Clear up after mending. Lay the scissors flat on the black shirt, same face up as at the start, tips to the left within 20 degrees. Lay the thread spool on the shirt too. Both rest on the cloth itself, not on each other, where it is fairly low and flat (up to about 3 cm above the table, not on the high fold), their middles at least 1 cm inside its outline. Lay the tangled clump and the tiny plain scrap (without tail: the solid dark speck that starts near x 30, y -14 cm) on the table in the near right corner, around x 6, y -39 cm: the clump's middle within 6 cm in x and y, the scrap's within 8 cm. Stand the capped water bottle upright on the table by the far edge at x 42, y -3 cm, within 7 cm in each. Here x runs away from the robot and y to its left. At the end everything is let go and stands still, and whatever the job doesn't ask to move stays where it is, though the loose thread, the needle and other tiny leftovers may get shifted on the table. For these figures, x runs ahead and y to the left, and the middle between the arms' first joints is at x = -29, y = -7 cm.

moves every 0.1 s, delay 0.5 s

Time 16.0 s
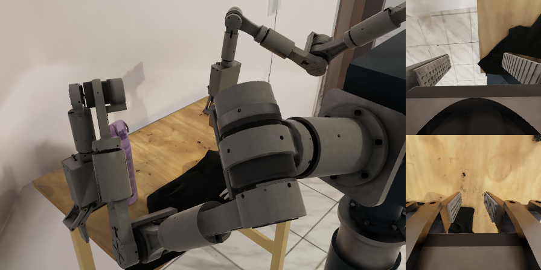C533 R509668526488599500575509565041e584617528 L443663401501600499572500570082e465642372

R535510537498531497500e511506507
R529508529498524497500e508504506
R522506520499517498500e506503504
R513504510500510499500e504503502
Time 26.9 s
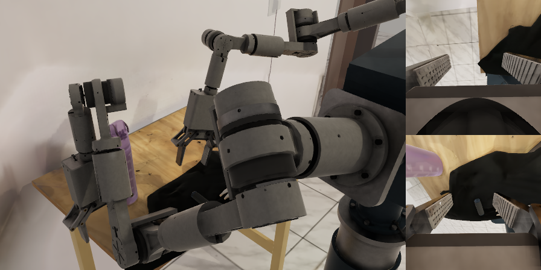C533 R489663460475594477584533544070e570598518 L443663401501600499572500570082e465642372

R524516610489548495500e527507531
R530515601490544496500e527506528
R533514587491538496500e524505523
R531511571493531497500e520503518
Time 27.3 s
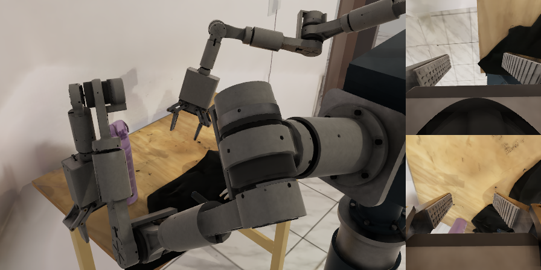C533 R481668509468593482589523461070e579603532 L443663401501600499572500570082e465642372

R525508551495523498500e516502513
R516504529498513499500e510502508
R506501511499504500500e505501503
hold
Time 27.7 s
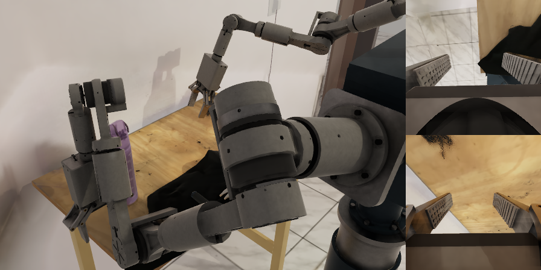C533 R491675555466593491542507410070e590606544 L443663401501600499572500570082e465642372

hold
hold
hold
R501506501500501500500
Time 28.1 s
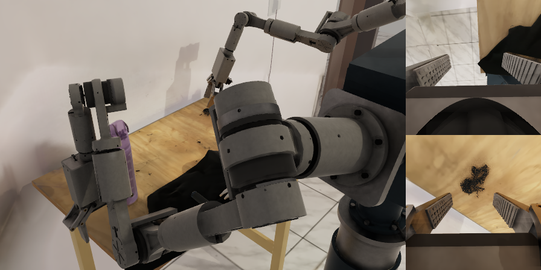C533 R501678574466594496514501401070e596606550 L443663401501600499572500570082e465642372

R501511502
R502512502
R502512502500501500500
R501508501
R500507500
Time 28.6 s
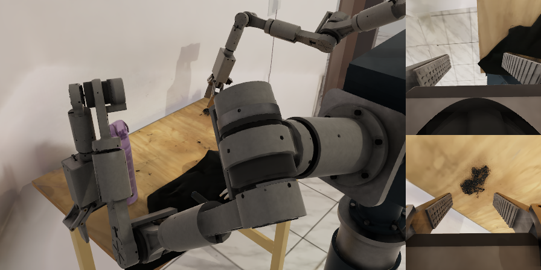C533 R501678575466594495514500401070e596607550 L443663401501600499572500570082e465642372

R500508501
R500507500
R500506500
R500506500
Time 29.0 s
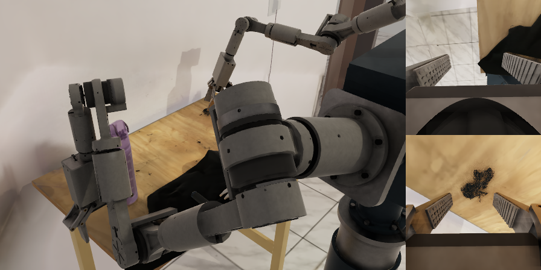C533 R501682576466594496513500401070e596608549 L443663401501600499572500570082e465642372

R500504500500500500465
R500501499500500500465
R500500500500500500473
R500500500500500500489
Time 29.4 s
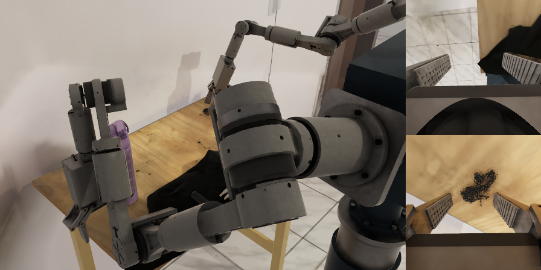C533 R501685576466594496512500401070e596609549 L443663401501600499572500570082e465642372

R500500500500500500489
R500500500500500500489
R500495500
R500491500
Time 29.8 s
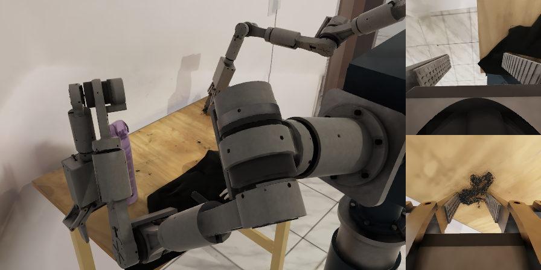C533 R501687576466594496512500401047e596609548 L443663401501600499572500570082e465642372

R500490500
R500490500
R500490501
R500490501
R500494500
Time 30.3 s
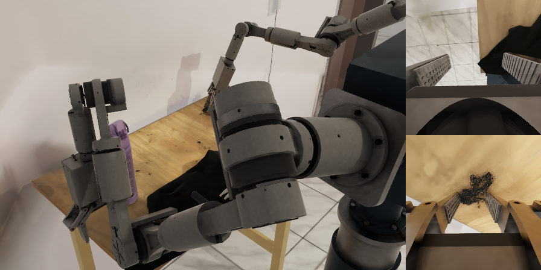C533 R501686576466594495513500401047e596609548 L443663401501600499572500570082e465642372

hold
hold
hold
hold
